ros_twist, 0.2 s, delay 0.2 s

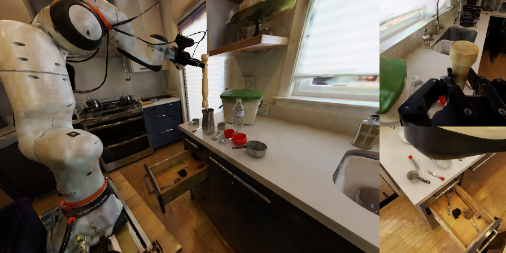R 629 -65 414, 16 -92 -37, -98 -18 0, 32. Camera 48 -487 379, 65 64 -40, 67 -73 -9

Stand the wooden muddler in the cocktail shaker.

twist: {linear: {x: 0.001, y: 0.002, z: -0.002}, angular: {x: -0.01, y: 0.01, z: 0.01}}
gripper: {position: 0.000}
